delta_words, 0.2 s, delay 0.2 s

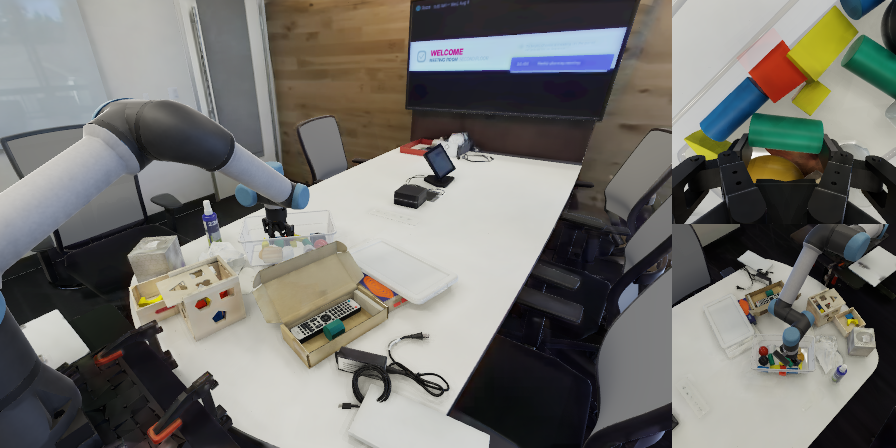R -228 602 1054, -1 100 1, 83 2 -56, 58. Camera 636, -1 45 89, 100 3 0

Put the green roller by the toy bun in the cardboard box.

R up 30 away 1 tipaway 0 close 40
